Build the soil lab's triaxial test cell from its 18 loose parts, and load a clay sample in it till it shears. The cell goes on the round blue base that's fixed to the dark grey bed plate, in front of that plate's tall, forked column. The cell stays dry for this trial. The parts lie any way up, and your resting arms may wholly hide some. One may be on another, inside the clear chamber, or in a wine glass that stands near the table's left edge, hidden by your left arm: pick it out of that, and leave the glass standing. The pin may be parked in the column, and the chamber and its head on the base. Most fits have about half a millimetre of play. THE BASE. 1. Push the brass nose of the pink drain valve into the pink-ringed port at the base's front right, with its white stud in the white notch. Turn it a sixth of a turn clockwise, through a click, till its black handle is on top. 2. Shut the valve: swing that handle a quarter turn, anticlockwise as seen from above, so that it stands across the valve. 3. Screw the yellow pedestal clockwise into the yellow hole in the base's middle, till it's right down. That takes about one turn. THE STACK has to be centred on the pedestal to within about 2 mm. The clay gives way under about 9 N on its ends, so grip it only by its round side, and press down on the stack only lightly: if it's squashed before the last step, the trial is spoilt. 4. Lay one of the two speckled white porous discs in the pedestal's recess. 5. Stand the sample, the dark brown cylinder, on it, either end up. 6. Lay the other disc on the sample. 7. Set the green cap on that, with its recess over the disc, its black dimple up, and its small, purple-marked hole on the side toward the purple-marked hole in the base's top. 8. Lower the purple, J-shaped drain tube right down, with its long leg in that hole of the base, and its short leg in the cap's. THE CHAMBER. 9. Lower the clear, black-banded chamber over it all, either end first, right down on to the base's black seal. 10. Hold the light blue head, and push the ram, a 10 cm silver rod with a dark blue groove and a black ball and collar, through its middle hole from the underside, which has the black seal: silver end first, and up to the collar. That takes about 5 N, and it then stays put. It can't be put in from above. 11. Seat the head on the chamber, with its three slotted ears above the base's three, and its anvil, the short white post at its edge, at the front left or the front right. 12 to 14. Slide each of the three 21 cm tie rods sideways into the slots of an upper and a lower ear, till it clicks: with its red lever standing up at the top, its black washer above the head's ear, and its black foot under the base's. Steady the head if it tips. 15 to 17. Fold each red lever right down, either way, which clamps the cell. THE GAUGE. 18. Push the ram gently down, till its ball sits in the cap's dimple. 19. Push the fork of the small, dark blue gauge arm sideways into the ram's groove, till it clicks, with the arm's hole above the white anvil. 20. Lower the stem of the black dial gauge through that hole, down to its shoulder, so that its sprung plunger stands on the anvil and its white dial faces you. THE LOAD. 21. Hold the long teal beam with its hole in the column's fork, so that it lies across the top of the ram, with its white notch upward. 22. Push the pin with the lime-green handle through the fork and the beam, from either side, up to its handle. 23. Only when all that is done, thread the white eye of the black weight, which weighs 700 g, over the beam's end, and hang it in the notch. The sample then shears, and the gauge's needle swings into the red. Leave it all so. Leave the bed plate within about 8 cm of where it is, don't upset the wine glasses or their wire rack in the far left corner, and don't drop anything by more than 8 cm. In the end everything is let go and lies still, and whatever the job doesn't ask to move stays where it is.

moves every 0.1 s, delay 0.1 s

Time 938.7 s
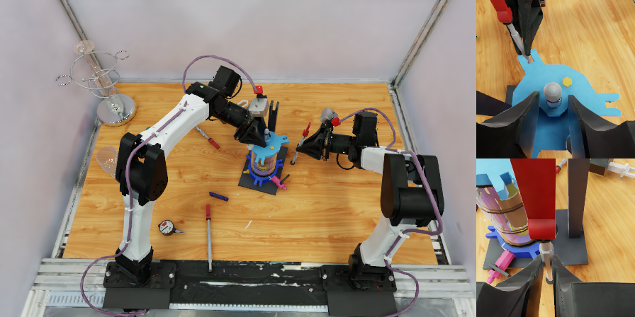C559 R544712385406515529531509595010 L520692378588539473471500404026

R499497499 L499502500
R499498499 L499502500
L499502500
L499502500
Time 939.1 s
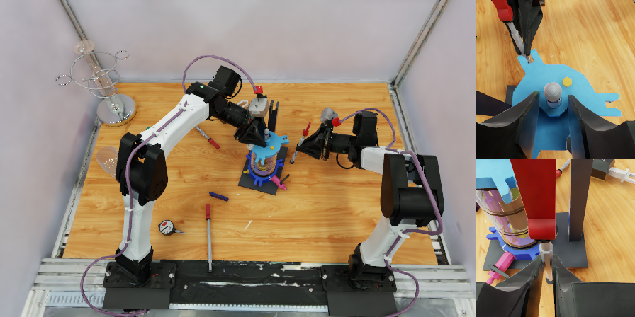C559 R543711384405514528529508595010 L520692378588539473471500404026

L499502500
L499502500
R498500502502500500491 L499502500
R496500504503501501491 L499502500
R493503503 L499502500
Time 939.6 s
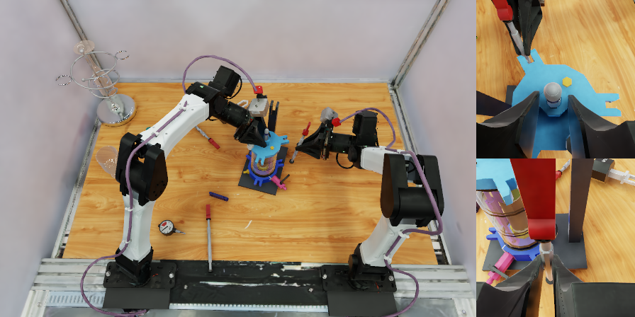C559 R543710385405513528529506596010 L520692378588539473471500404026

R492507500499501501491 L499502500
R492512494496501501491 L499502500
R493514490493501500491 L499502500
R494514491493502500491 L499502500
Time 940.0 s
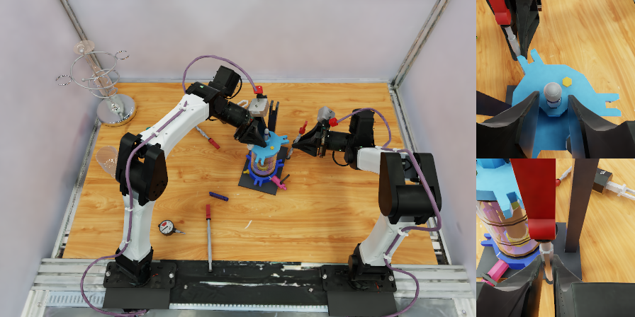C559 R540710385404511526527502596010 L520692378588539473471500404026

R495512493493502500491 L499502500
R497512494494503499491 L499502500
R498512495494504499491 L499502500
R500512496494504499491 L499502500
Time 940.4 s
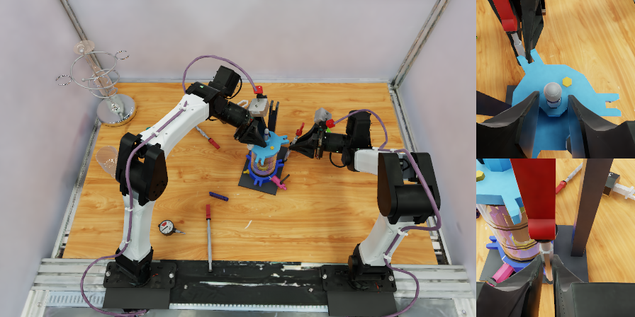C559 R538710384404510524525503597010 L520692378588539473471500404026

R501512497494504499491 L499503500
R501511497494504499491 L499502500
R501511497494504499491 L499502500
R501512496494504499491 L499503500
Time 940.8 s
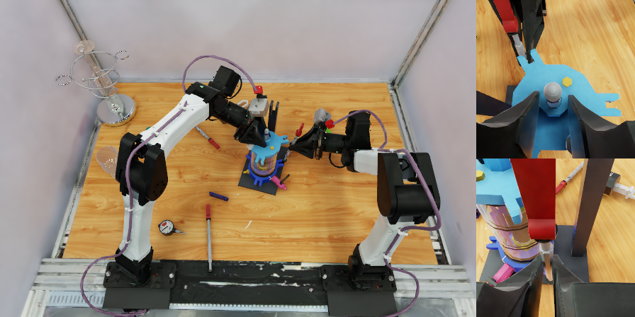C559 R538710384404510525525503597010 L520692378588539473471500404026

R501512496494504499491 L499503500
R501510497494503499491 L499502500
R501506499496502499491 L499502500
R502503501 L499502500
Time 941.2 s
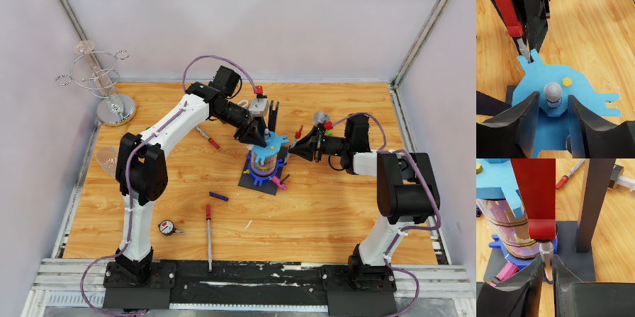C559 R537712383404512527527507596010 L520692378588539473471500404026

R502502500 L499502500
R502502500 L499502500
L499503500
L499502500
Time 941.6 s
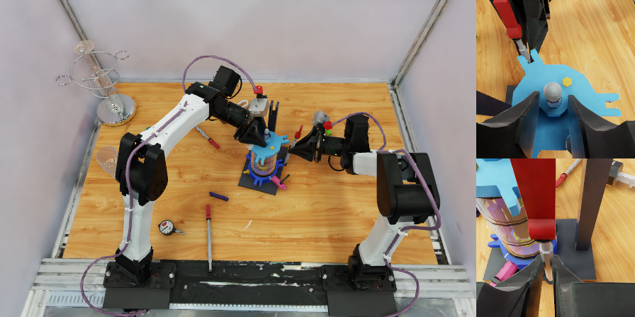C559 R538713383405513527528508596010 L520692378588539473471500404026

L499502500
L499502500
L499502500
L499502500
